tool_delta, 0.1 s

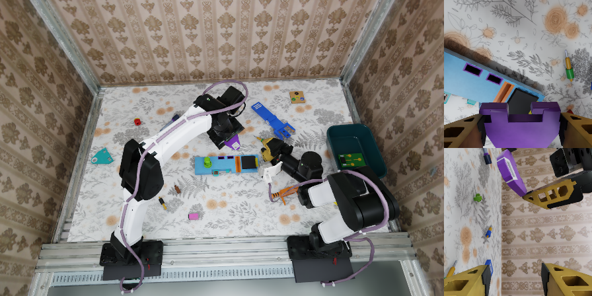R 127 797 457, -69 10 71, 1 -99 16, 41. L 7 794 492, 21 95 22, 77 -29 56, 55. Camera 939, -2 87 49, 100 2 0

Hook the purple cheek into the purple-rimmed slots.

R523503509496513474499 L500500500500500500487
